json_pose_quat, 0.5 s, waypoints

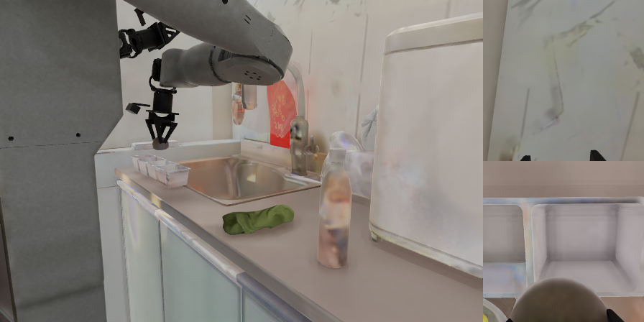R 308 220 876, -14 -1 -99, -7 100 0, 41. L 417 347 1220, 93 21 30, 17 -97 16, 30. Camera -10 -785 1002, 51 84 -18, 85 -52 0
{"right": {"position": [0.308, 0.220, 0.876], "rotation": [0.070, 0.036, -0.997, 0.001], "gripper": 0.041}, "left": {"position": [0.417, 0.347, 1.220], "rotation": [0.022, -0.582, -0.116, -0.805], "gripper": 0.030}}

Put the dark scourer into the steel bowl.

{"right": {"position": [0.330, 0.204, 0.900], "rotation": [0.068, 0.033, -0.997, -0.002], "gripper": 0.034}}
